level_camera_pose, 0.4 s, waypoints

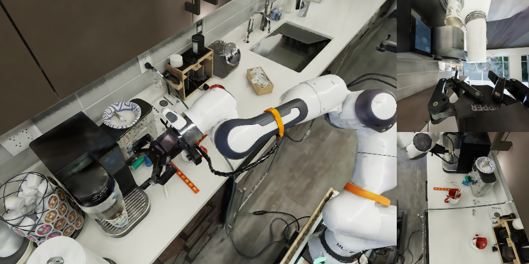R -181 613 329, -75 38 -54, 58 -1 -81, 88. Camera 999, 0 79 62, 100 1 0
R455653332425538446558499419088

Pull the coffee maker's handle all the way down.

done
